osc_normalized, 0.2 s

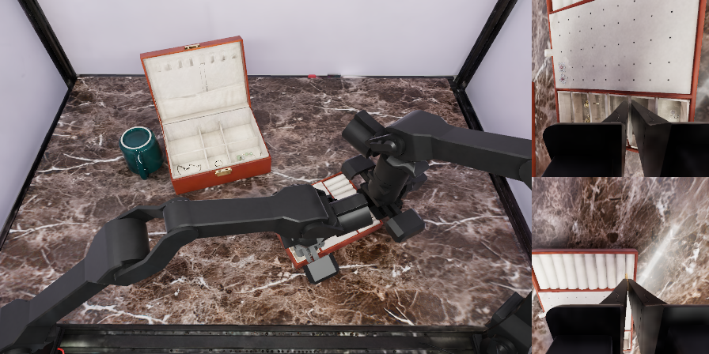R 253 -213 64, 0 0 -100, -89 -46 0, 0. L 223 -71 20, 39 -4 -92, -83 -43 -34, 1. Camera -121 0 721, 58 1 -82, 2 -100 0

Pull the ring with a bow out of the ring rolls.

[0.002, 0.001, 0.072, 0.000, 0.000, 0.000, 1.00, -0.006, 0.010, 0.032, 0.000, 0.000, 0.000, 1.00]
